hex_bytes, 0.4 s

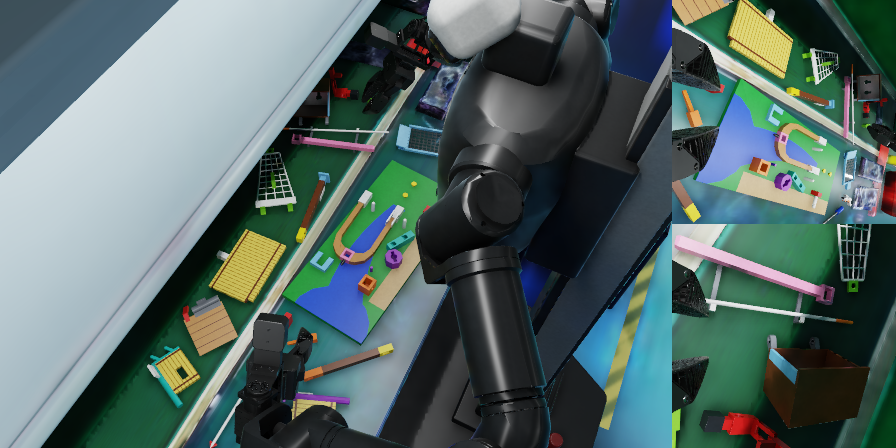R 74 1192 1167, -53 85 0, -3 -3 100, 34. L -80 1075 501, 14 57 81, 99 0 -17, 30. Camera 1265, 0 83 56, 100 0 0

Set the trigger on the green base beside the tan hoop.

7B2A1F7EB72F82E980A22800800800800800800AD6
